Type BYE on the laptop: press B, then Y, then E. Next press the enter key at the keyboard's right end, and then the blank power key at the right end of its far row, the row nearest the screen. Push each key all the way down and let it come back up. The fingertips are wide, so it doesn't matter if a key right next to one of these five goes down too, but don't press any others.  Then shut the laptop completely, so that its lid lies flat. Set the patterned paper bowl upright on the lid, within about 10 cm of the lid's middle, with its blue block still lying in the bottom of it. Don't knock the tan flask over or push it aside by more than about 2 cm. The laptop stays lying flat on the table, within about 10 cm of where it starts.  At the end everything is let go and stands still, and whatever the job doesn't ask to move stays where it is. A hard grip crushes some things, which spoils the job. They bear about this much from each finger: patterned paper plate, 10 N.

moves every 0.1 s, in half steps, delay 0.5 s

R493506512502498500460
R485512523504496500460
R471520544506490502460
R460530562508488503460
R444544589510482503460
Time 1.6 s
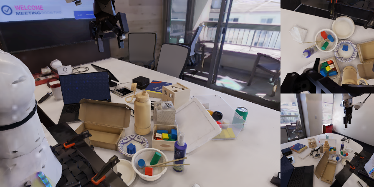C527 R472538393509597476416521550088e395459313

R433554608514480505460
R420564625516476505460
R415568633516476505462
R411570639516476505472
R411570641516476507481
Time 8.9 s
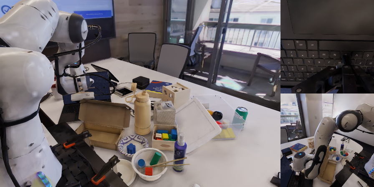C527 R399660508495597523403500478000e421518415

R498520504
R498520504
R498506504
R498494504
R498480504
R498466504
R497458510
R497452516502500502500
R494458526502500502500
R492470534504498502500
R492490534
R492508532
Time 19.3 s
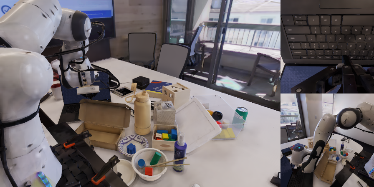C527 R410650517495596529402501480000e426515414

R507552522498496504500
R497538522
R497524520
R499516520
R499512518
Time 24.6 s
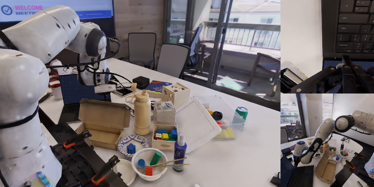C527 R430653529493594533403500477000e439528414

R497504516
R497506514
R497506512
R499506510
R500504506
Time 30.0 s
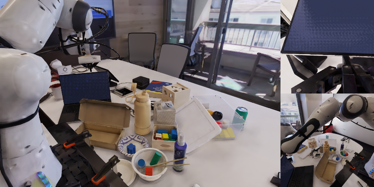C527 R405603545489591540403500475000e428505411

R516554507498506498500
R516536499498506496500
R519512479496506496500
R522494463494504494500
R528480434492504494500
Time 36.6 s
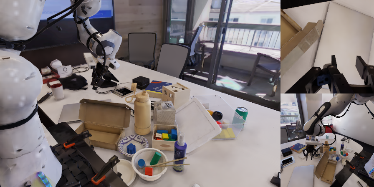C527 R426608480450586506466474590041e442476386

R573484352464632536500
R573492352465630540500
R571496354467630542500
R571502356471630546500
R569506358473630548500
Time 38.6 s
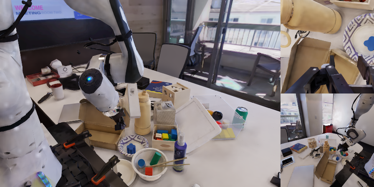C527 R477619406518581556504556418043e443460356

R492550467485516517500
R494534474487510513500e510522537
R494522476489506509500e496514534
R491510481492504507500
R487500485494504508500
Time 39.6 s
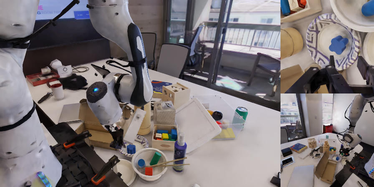C527 R479639396518591537463541417043e459472367

R490494493
R492492497
R496492502
R500490502
R502490502
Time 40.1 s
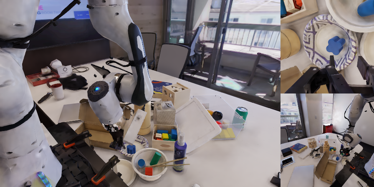C527 R479639394517592535461539417043e458472368

R504492502
R502496502
hold
hold
hold
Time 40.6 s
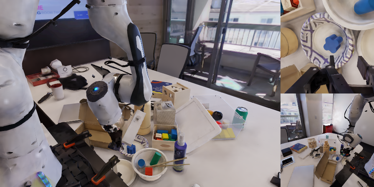C527 R477639394516592535461539417043e458472368

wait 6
R506512504500502500510
R510520507500502500510
R511538509500502502520
R513556513498502502512
R513572511498502502511e530560566
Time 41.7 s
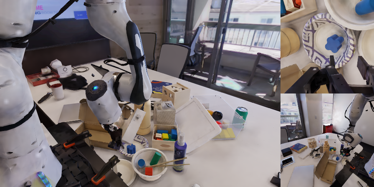C527 R478638394517592536461539417043e457471367

R509582509e527570576
R507584510
R505580514
R509568515
R513558511e509552553
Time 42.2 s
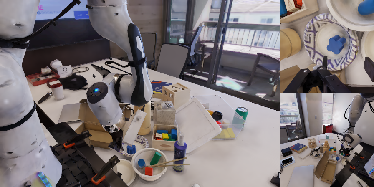C527 R479640395517591537461541418065e458473369

R515542511498502498500e499540546
R513532513500502498500
R511522517504502496500
R513518517504502496500
R517514517508502495500e492516524
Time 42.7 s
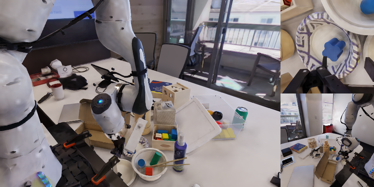C527 R479650397516591537461541418065e461481378

R519512519510502493500e490516523
R517510523510502493500
R511508523510500495500
R509508519510502495500
R511508515508502495500
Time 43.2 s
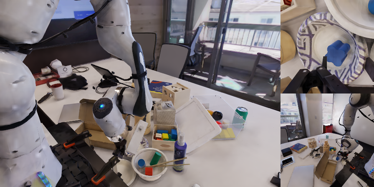C527 R481653400518590540461544419065e461484382

R509508509506502496500
R508510504
R504510500e493512518
R504510498e493512518
R502512498
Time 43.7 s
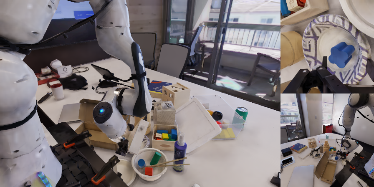C527 R484653406522585547463552423065e460485384

R498512498
R498512496
R500512494
R502510496
R504506498
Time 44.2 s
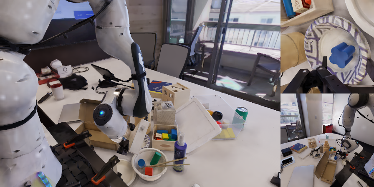C527 R485653407523584550464555424065e460486385

R506502502
R506500504
R504500504
hold
hold
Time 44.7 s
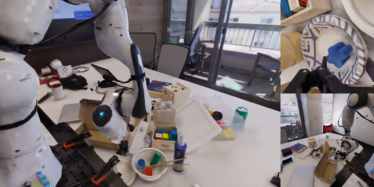C527 R484654406522584549464554424065e459486386

hold
hold
R493500492498504500500
R485498487498506500500
R481500481496504502500
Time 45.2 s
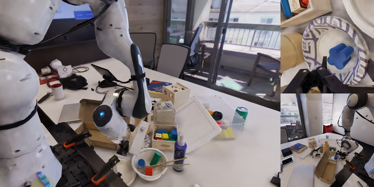C527 R485654407523584549463554424065e459487387

R476500474
R478500471494500502484
R482500471496500502484e490496505
R487502477498500500472e489500509
R491504485500498500482
R492506497504498498476
R494510504508500497482
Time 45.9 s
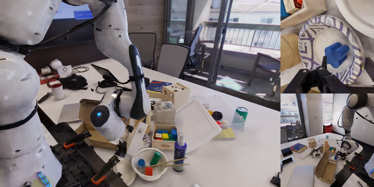C527 R483655405524585547461553425064e459487387

R498512506510500497489
R498514504510500495500
R500516504510500495495
R502514504510500495500
R502512504508498495494
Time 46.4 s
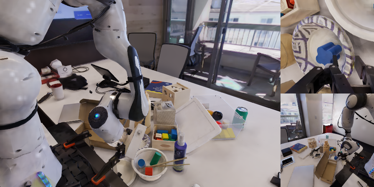C527 R482656402524585546461552424029e458488389

R504508502506498494500
R504504502504498496494
R504502502
hold
hold
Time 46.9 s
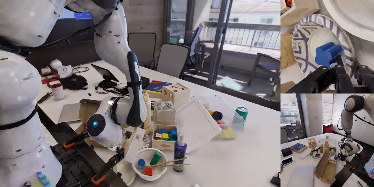C527 R482659404526582551461557428019e459492391

hold
hold
hold
hold
hold
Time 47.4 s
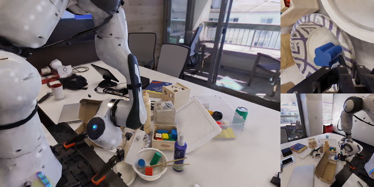C527 R482660404526581552462559429013e460493391

hold
R496498500
R494498500
R494498502
R494498502
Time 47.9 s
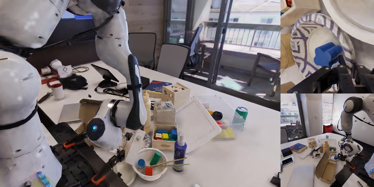C527 R483660404527580553463559429013e460493391

R494498502
R496498500
hold
hold
hold
hold
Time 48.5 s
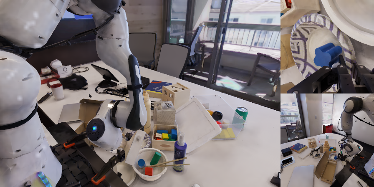C527 R483660404527580553463560429013e461494391

R500494502
R502490502
R502484502
R502478504502500498500
R500468504
R500458504
R500446504
R502436504
R502424500
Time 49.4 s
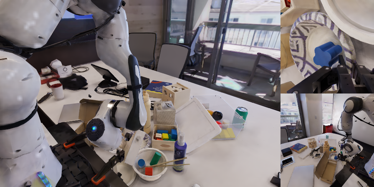C527 R482660404527580553463559429013e460493391

R500416496500498498500
R499408492
R499404488502498498500
R497408484
R495414484504498498500
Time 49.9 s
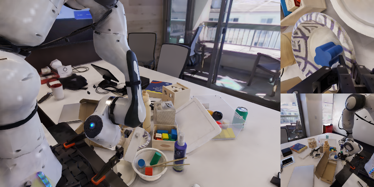C527 R482655405528579554463561430013e459488388

R493430486
R495444488
R497462490
R501474492
R503482492
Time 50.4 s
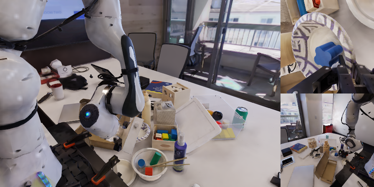C527 R481641404529578556464563431013e454477380

R504488492
R504490492
R506490494
R504492498
R500494502
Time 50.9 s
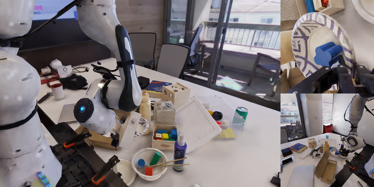C527 R480635403529576558465564432013e450471375

R496498502
R496502504
R496502502
R496504504
R498504504
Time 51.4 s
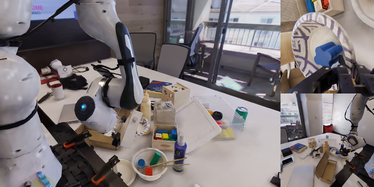C527 R481634402529577557465564431013e450470373

R498504502
hold
hold
R502504498
hold
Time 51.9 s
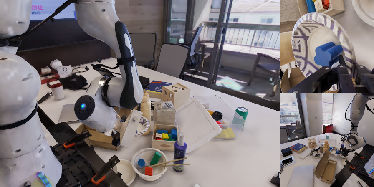C527 R481634402529577557465564431013e449470373

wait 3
R498494498500498500500
R498484496500494500500
R495456492500486500500
R491428487500480498500
R485386487502470498500
R477354489506462496500
R464342502508454497500
R451340513508450495500
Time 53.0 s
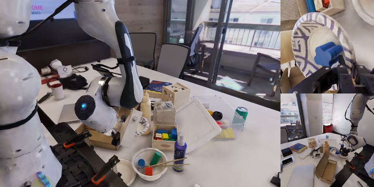C527 R480634402527578557466563430013e448469372

R432360536508446495500
R412382555508442495500
R393416579506440496500
R384444591504440496500
R386468599502442496500
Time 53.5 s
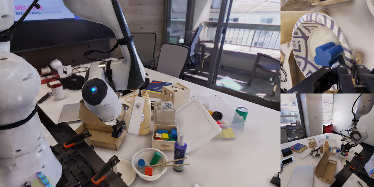C527 R476619401511579560482561423013e439459357

R389482603500444498500
R398488616500444498500
R404494626500446500500
R411502637500446502500
R415510643500448502500
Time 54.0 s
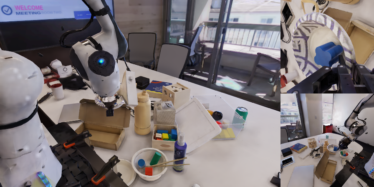C527 R461602413489576563512564424013e425453340

R422518651500448502500
R428522658500450504500
R431526664500452504500
R435528668500454504500
R437532670500454504500
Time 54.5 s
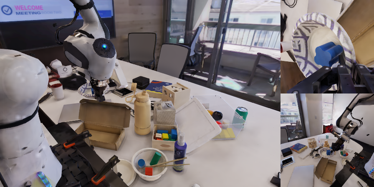C527 R442598433469577556538564434013e423454346

R437534672500454504500
R441552669498456504500
R443566665498456504500
R451594647498460504500
R458616630498464504500
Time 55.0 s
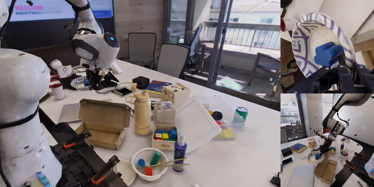C527 R428599459453577544557564449013e426459365

R469646602498472502500
R477666583498476500500
R486678559498480500500e530652602
R493682544500484498500e529652586
R500662534502488498500
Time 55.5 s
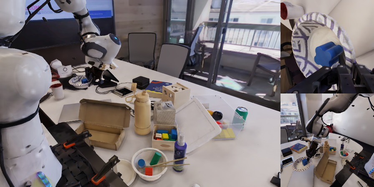C527 R418607484445578528570562466013e428473387

R502638530506492498500
R502598530508494501500
R502566532508496503500
R500538530508496503500
R498524528508498503500
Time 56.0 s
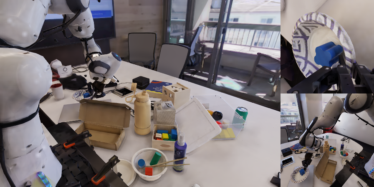C527 R415637492444581517576558472013e430495406

R498512524508498503500
R497506522508498504500
R495504518506498504500
R495502516506498504500
R495502514506498504500
